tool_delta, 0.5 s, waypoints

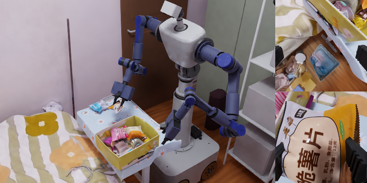R -133 1138 1499, -34 81 -48, -80 3 60, 48. L 144 1102 1164, -42 91 4, 10 0 99, 82. Camera 1315, 0 56 83, 100 0 0

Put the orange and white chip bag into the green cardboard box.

R611342552530512460498 L502502501500500500501
